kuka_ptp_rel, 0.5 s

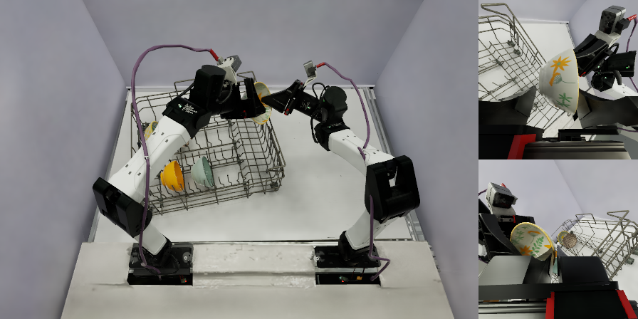R joints 15 96 66 44 -46 48, 406 -38 334, 45 88 18, 74 -25 -63, 5. L joints -34 92 99 -35 11 -31, 359 13 343, 62 -63 -46, -38 -76 53, 82. Camera -172 46 966, 50 0 -87, -1 -100 0

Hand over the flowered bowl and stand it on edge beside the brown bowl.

R: PTP_REL {A1 0.02, A2 0.01, A3 -0.01, A4 0.02, A5 0.07, A6 -0.07}
R: GRIP(0.0)
L: PTP_REL {A1 -0.18, A2 0.09, A3 0.05, A4 -0.14, A5 -0.46, A6 -0.05}
L: GRIP(40.2)
